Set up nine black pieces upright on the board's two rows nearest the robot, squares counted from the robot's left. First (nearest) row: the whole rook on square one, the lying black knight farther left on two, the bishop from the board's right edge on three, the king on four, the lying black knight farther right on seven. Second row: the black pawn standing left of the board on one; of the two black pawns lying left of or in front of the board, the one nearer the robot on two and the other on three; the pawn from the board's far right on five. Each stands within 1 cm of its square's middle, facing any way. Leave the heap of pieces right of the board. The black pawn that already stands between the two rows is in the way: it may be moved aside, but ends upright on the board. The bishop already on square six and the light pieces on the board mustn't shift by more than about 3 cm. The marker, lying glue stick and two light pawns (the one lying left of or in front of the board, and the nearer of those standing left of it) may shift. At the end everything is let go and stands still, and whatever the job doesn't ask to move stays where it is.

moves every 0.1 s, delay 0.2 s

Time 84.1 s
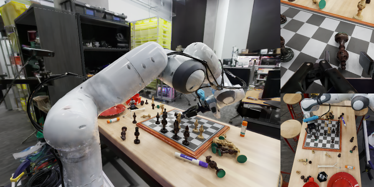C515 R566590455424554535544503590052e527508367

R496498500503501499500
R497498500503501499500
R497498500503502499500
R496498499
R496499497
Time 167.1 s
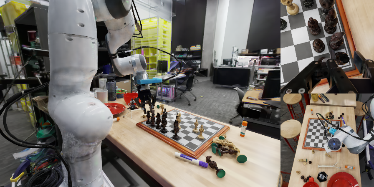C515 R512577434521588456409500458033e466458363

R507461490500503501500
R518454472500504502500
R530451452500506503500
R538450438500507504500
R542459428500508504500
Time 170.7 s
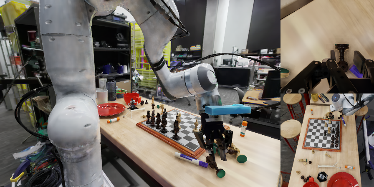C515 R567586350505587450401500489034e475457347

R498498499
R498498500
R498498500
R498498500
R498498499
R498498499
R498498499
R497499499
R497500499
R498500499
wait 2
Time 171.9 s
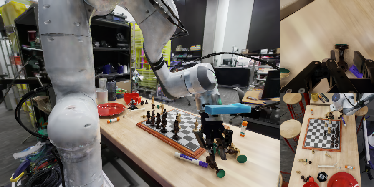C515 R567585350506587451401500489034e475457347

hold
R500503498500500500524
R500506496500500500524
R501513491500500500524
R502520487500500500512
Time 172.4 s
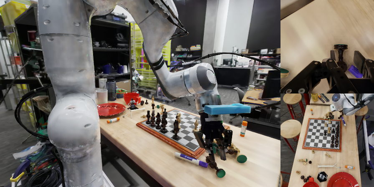C515 R566585350505587450401500489040e474457347

R504525486
R505529487
R506528490
R507525493
R507520497
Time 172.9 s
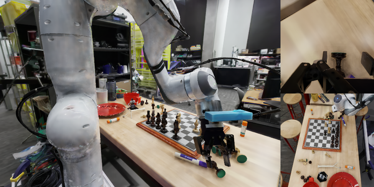C515 R565590345506586450401500488058e476457347

R507516499
R507512500
R507510500
R507509500
R507509500
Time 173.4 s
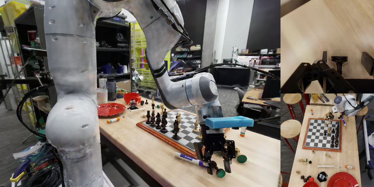C515 R565593343505586450401499488058e479458347

R506508500
R505506501
R505503501
R504500502
R503499501
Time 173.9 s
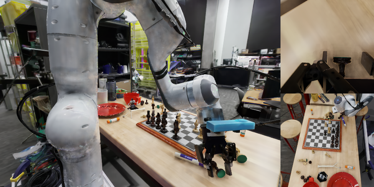C515 R566596343505587450401499489058e480458347

R501498501
hold
R498499500
R498499500
R498499500
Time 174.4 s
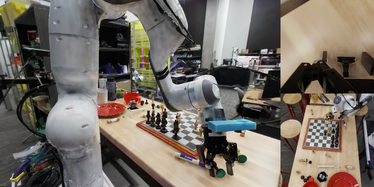C515 R567596343506587450401500488058e482459348

R498499500
R498499500
R498499500
R498499499
R498499499
R498499499
R498499499
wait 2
R499499500500500499460
R499499500500500499460
R499499500500500500460
R499498500500500500460
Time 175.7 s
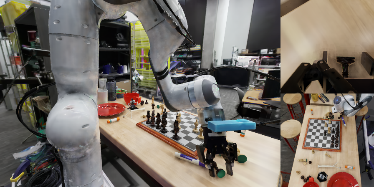C515 R567596343505586450401500489050e482459348

R499498500500500500470
R499498500500500500470
R499493500500500500470
R499489500
R501474504
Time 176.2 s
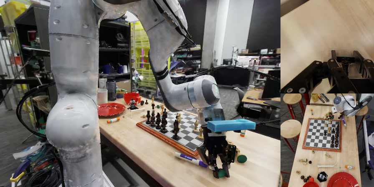C515 R567596343506586450401500489030e481459348

R502461508501499500490
R507444522501497501490
R511432536502496502490
R520440560503494502490
R527453578503493502490
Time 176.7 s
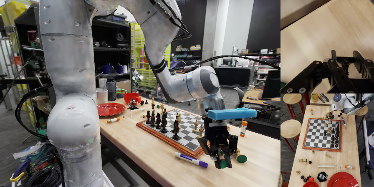C515 R568584345507585448401501488030e475457347

R533476590502492503490
R537493595502493505490
R541507598502493506490
R545516599501494506490
R546523599501494506490
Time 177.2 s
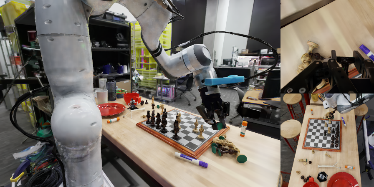C515 R576565372515585450403505478030e473457351

R546527600501495506490
R538540584502496505490
R531552567502498505490
R521557542502500505490
R514556525501501504490
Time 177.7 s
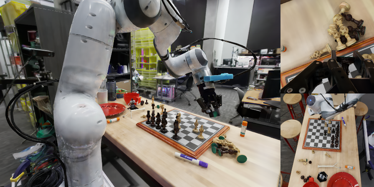C515 R590569404519585451405503468030e491467365

R511546516502501503490
R509537512502501502490
R508528510
R508523509
R507521508
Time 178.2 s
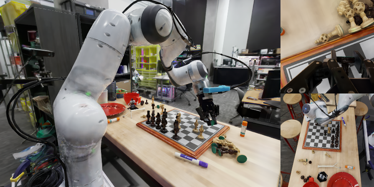C515 R593584411516586451405500468030e500476372

R507521508
R507519507
R507517507
R508515506
R508514506
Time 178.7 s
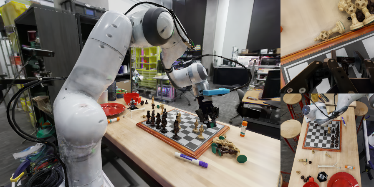C515 R593587411516586451405500469030e501477373

R508513506
R507512506
R505509504
R503505503
hold
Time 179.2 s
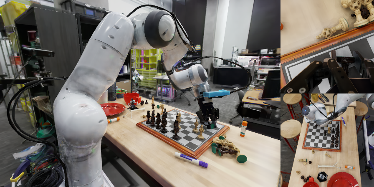C515 R594590412516586452405500468030e502479374

hold
R498498499
R497499498
R497499498
R497499498
R497499498
R497499499
R497499499
R497499499
R497499499
R497499499
R497499499
R497498500
R498499500
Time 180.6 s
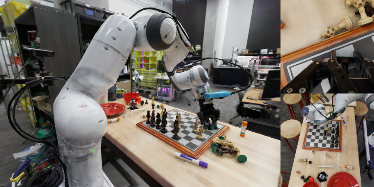C515 R595591413516586452405500469030e504480375

hold
hold
hold
hold
hold
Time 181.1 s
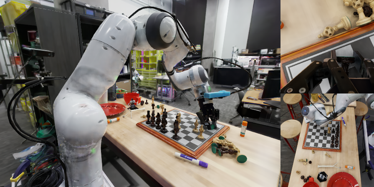C515 R595591413516586452405500469030e503480374

R500500501501500500524
R500500501501500500524
R500500501500500500524
R500499501500500500517
R500496502500500500505
R499492503
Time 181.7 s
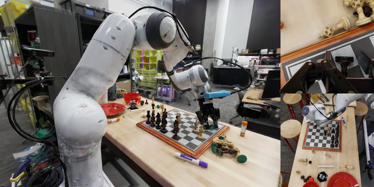C515 R594591413516586452405500469051e503479374

R498482507
R496474511498500500500
R489471531487500496500
R484471550477499493500
R482477565471499490500
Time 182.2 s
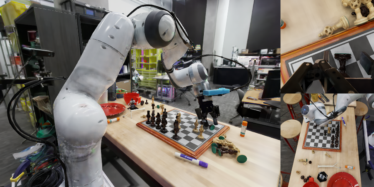C515 R593586414516586452405500469054e502480376

R486485573468499487500
R497498558472499487500
R508506542475500488500
R516510519483501491500
R520509504490501493500
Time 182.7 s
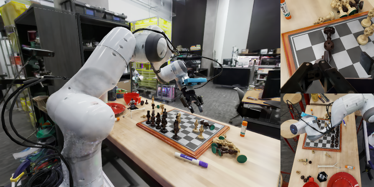C515 R582577435523566429406497467054e499491392

R520503499494501494500
R516495498496500495500
R511492501497499496500
R508493502497499496500
R507495502496499497500
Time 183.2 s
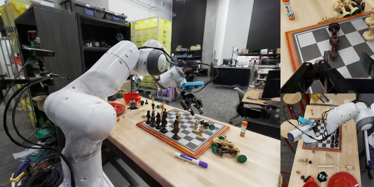C515 R584581437524559423405498469054e500504400

R507495501496499497500
R506497502496498497500
R504500503497498498500
R502501503
hold
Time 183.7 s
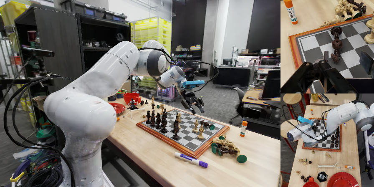C515 R586579437525557422405500469054e500505400

hold
hold
R501499498
R500499498
hold
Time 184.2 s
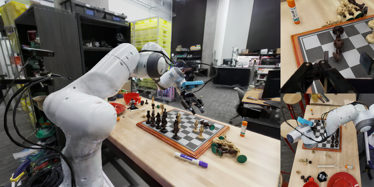C515 R586580438527555421405500468054e500507401

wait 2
R500502496
R501504494
R504510485
R507515478
R509520471
R510521467
R507517469
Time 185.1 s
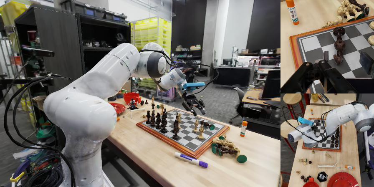C515 R588582434526555420405499468054e501507401

R504514473
R501509480502501498500
R499507485502501498500
R498504490502500498500
R498503492503500498500
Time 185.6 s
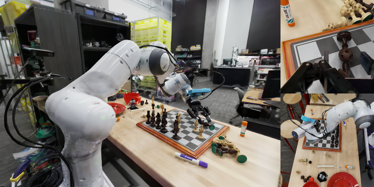C515 R592589425525555420405497468054e503504397

R498502494503500498500
R498501495503501497500
R498500496502501497500
R498500497502501498500
R498500497502501498500
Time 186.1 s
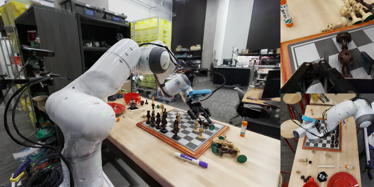C515 R592590423526555420405497468054e503502396

R498500497502501498500
R498500498
R498500498
hold
hold
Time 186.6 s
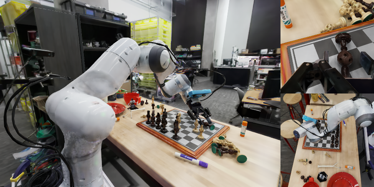C515 R592590423526555421405499469054e503501396

hold
hold
R500501501
R501501501
hold
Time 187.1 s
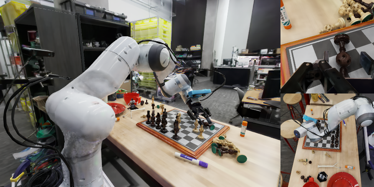C515 R591590422526556421405500469054e503500395

hold
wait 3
R501500501500500500460
R501500501500500500460
R501500501500500500460
R501500501500500500462
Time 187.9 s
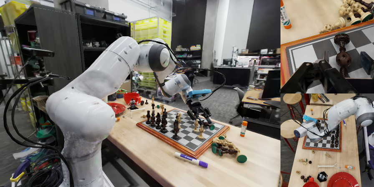C515 R591590422526556421405500469046e503500395

R501500501500500500474
R501499501500500500474
R501495501500500500474
R500491501
R496477497503499503490
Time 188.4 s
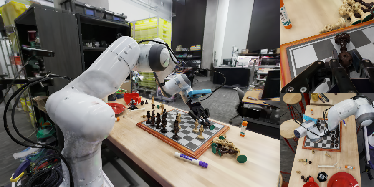C515 R591589422526556421405500469026e503499395

R492464493506499505490
R479444483516498513490
R466430473526497521490
R454430463534496526490
R446434456538494527490
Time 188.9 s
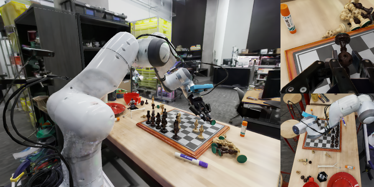C515 R592580423524563426405498467026e501492390

R441453454539493527490
R438473455539493526490
R439492458539492524490
R442503461540492523490
R445509463541493521490
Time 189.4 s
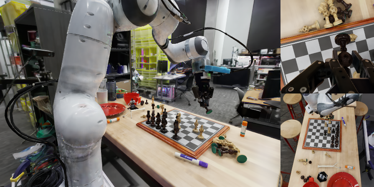C515 R578558410501594466411485457026e487464363

R447509464542494520490
R449511466543494518490
R451511468544495517490
R457517475539496514490
R462522480534497511490
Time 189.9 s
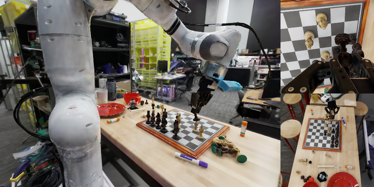C515 R560561396473595515420487441026e474456348

R473519492523499507490
R483515501515500504490
R491507507509500502490
R496501509506500501490
R499499508505501501490
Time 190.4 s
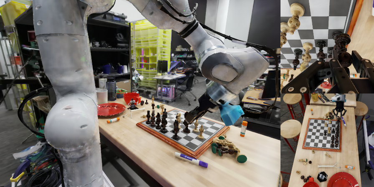C515 R550570387461583541424497435026e472456343

R499498508505501500490
R499498508505501500490
R499498508505501500490
R499498507504501501490
R499499504503501501490
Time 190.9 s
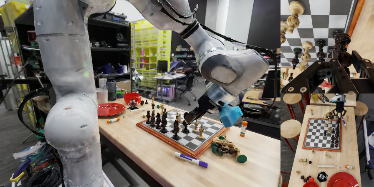C515 R549570388461582543424498435026e473456344

hold
hold
hold
hold
hold
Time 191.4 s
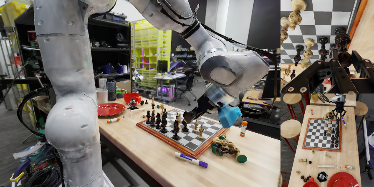C515 R549570390461580546423500436026e473456343

hold
R500504500
R500507500
R500518500
R501527500
R502532499
R503532499
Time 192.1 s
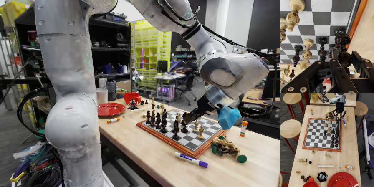C515 R548572390460579546424499435026e474456344

R503527500
R503521500
R503514500
R503509500
R502505500
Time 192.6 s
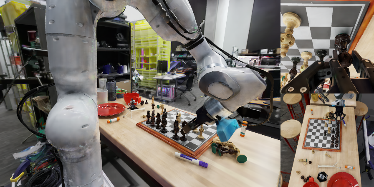C515 R548581390459579546424498435026e480458346

R502503500
R502502500
R502502500
R502502500
hold
hold
